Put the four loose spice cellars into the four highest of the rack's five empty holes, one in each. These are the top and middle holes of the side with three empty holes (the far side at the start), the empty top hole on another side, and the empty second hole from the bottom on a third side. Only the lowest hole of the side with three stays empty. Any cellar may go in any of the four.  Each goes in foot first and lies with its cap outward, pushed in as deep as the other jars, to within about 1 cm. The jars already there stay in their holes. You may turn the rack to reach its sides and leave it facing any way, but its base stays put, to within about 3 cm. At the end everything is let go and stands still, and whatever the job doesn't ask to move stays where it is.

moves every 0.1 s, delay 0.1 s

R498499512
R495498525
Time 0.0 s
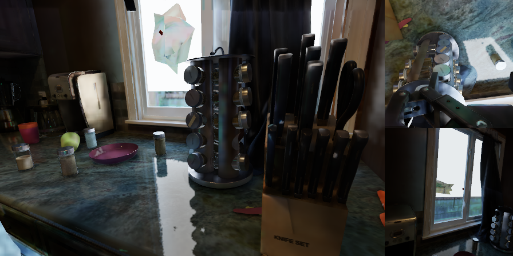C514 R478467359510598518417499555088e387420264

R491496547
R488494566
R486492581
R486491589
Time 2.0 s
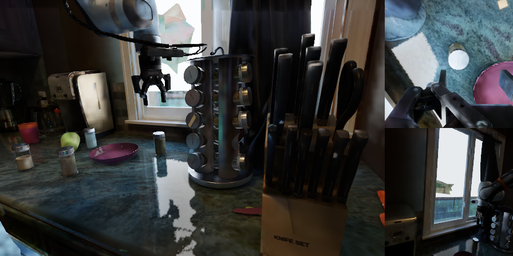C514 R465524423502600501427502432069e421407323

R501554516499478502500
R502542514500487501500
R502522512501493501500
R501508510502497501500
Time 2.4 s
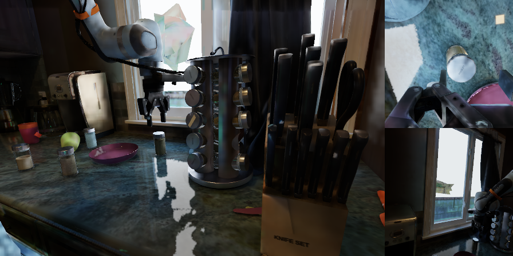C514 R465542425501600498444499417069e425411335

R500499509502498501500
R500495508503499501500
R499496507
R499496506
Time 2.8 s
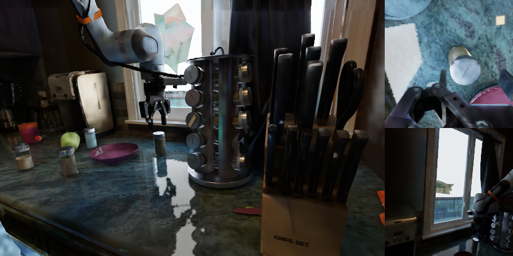C514 R466544426500600498445499416069e425412337

R499497504
R500498502
hold
hold
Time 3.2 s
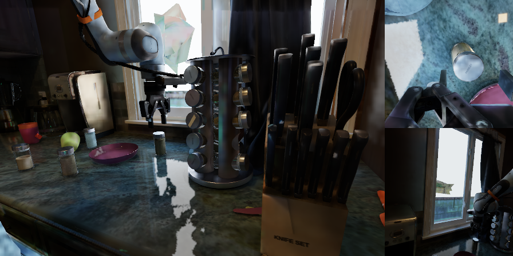C514 R465543427500600500446500416069e425412337

hold
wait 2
R500508500
R500517500
R500529500
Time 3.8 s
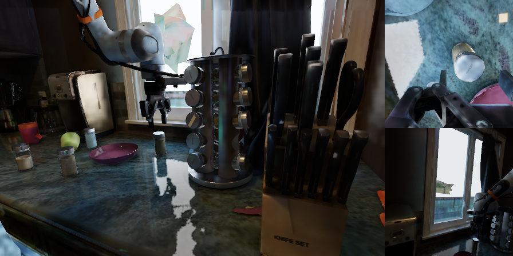C514 R466543428500600500446500416069e425412337

R500539499
R499540499
R499537499
R499525500
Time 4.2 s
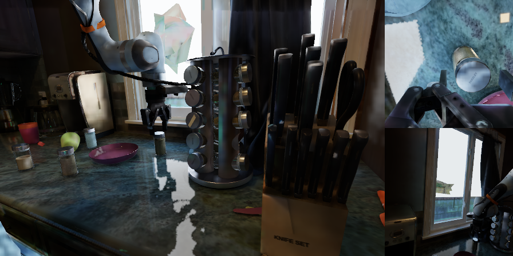C514 R466551428500600500446500416069e427414341

R499515500
R499507501
R498503501
R498502501
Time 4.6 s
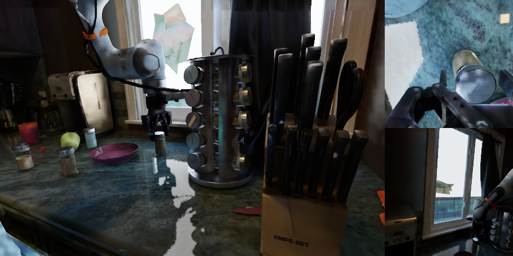C514 R466556427500600500446500416069e428416344

R498502501
R499502501
R499502500
R500502500
R501502500
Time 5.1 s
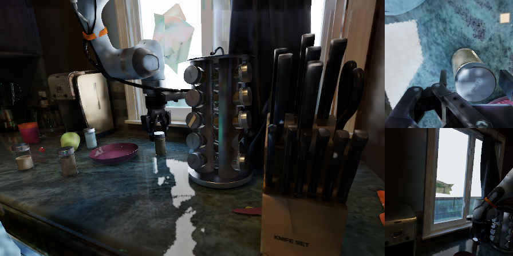C514 R465556428500600500446500416069e428416344

hold
hold
hold
hold
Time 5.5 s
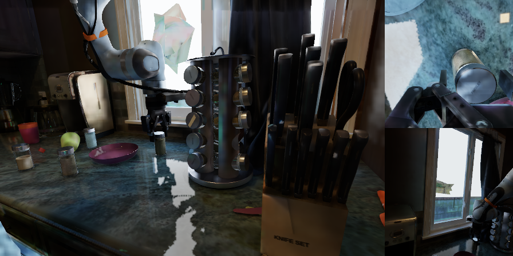C514 R465557427500600500446500416069e428416345

hold
hold
hold
R500499501499500499460
R500499500499500499460
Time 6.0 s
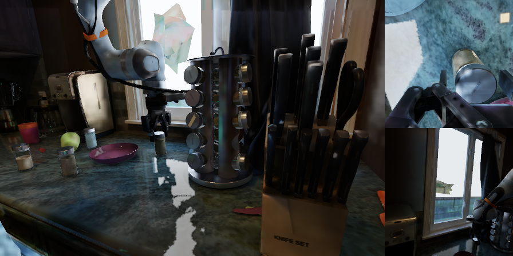C514 R465556428500600500446500416068e428416345

R500500500499500500460
R500500499499500500460
R500500499499500500460
R500500499499500500460
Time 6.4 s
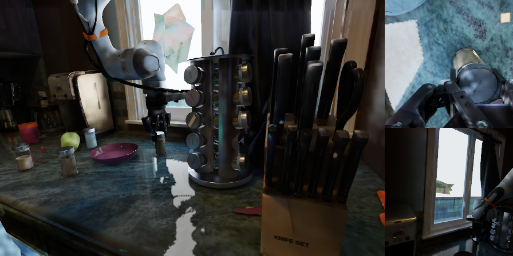C514 R466556428500600500446500416046e428416345

R500500499499500500460
hold
hold
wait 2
R500490498
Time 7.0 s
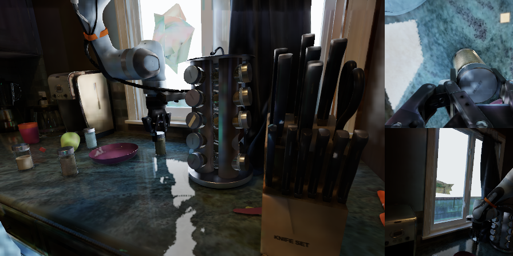C514 R466556428500600500446500416046e428416345

R500479498
R502458498497500495490
R504437497496500491490
R508424493490501480490
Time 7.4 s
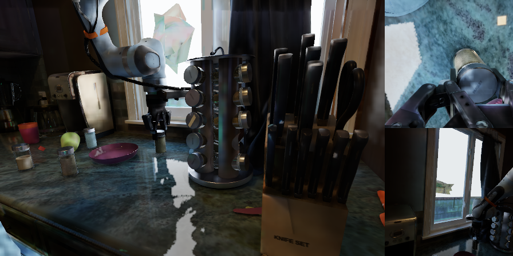C514 R466553428501600497447498415046e427415343

R510419489484501470490
R512427486480501463490
R513437487479501460490
R515447489478501459490
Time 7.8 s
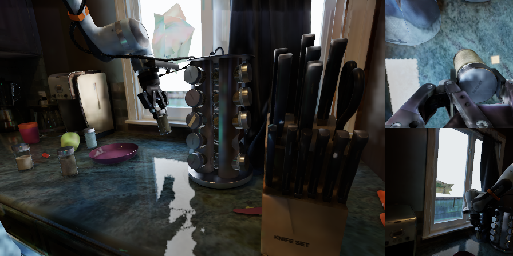C514 R470532424530593478447498415046e422412338

R516453491478501459490
R517456494477501459490
R516459497476500459490
R516460498476500459490
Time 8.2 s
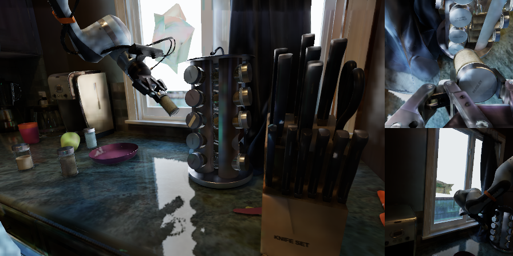C514 R475515419564564458446499416046e417414343

R515460498475500459490
R519463495477500462490
R523466491479500465490
R525477489486500475490
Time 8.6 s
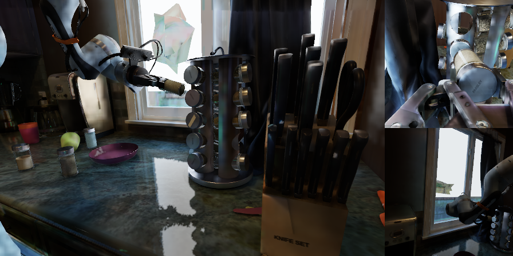C514 R481503416583520448447499415046e413421354

R526485487491501484490
R518492490496501493490
R509494493498500497490
R502496495
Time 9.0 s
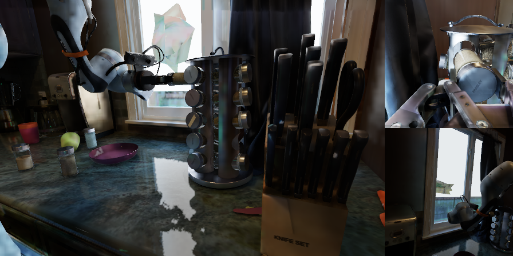C514 R488499413584500446446500416046e413425360

R499498496
R498498496
R498499496
R498499496
R498499496
R499498496
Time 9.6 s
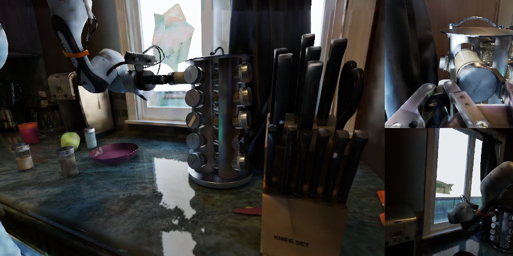C514 R488498413584499446446500416046e413425360

R500498497
R501498498
R501498499
hold
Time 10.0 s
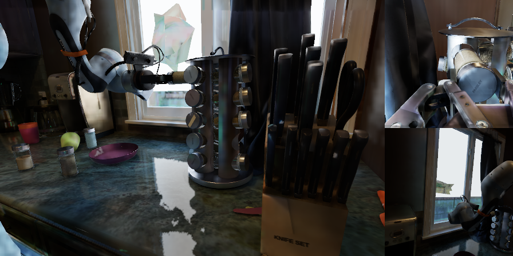C514 R488498412584499446446500416046e413424359

hold
R500502501
R501502502
R501502502
R501502502
R501502502
R501502502
R505502500
R509502497500501500490
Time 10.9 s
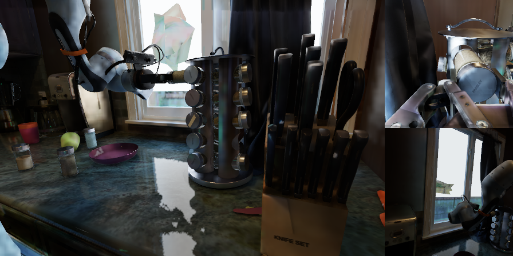C514 R488497412584499446446500416046e413424358

R513502495
R515502493
R515502492
R515502491
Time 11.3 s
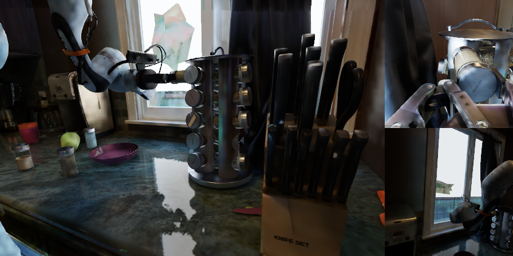C514 R491497411584498446446500416046e413424358

R511502493
R507501495
R503500497
R502500498
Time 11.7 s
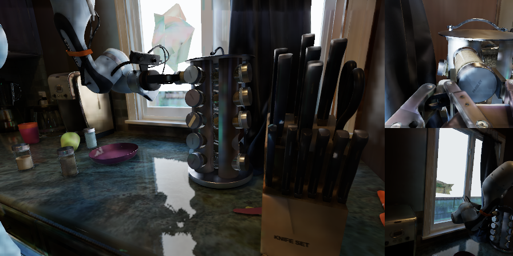C514 R494498409584498445445499416046e414424358

R501500498
R501500498
R501500498
hold
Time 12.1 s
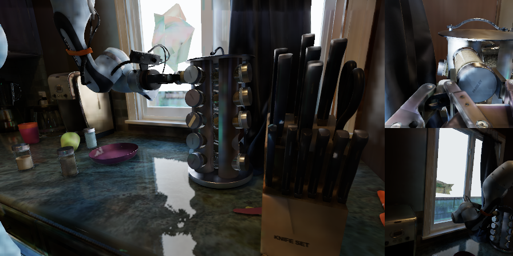C514 R494498409584498445445499416046e414423358

hold
hold
hold
hold
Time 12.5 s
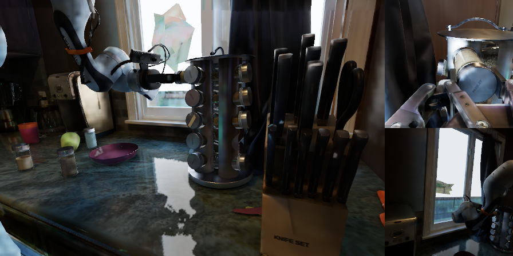C514 R494498409584499445445500416046e415423357

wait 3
R502500499
R503500499
R504500498
R505500497
R506500497
